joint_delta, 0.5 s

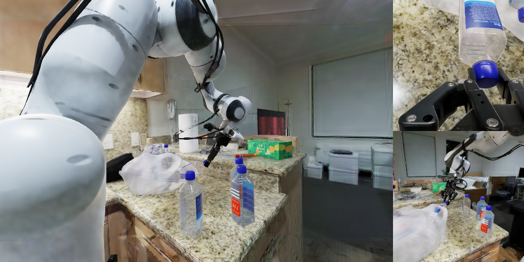R joints -14 25 19 -100 23 107 58, 580 137 134, -28 46 -84, 89 46 -4, 31. Camera -48 -280 319, 80 60 -4, 60 -80 -4

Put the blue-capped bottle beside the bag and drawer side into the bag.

R488566511580540470489470
